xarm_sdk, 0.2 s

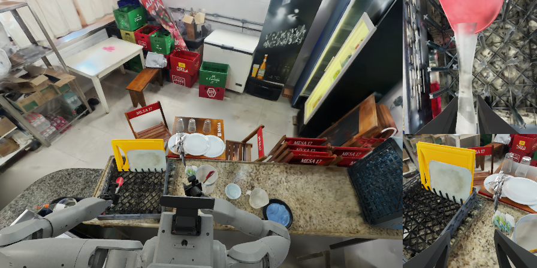R 428 40 385, 75 53 -41, 55 -83 -7, 51. L 384 557 160, 44 17 -88, -2 -98 -20, 22. Camera -52 -39 1439, 64 1 -77, 5 -100 3
right.set_servo_cartesian([428.1, 40.1, 384.6, -170.0, -65.7, 24.4])
right.set_gripper_position(483)
left.set_servo_cartesian([384.4, 557.1, 159.9, -166.9, -25.4, -7.1])
left.set_gripper_position(205)

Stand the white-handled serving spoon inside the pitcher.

right.set_servo_cartesian([450.3, 41.1, 418.4, -163.0, -68.6, 14.1])
right.set_gripper_position(489)
left.set_servo_cartesian([404.0, 491.1, 179.1, -167.2, -36.1, -15.4])
left.set_gripper_position(0)
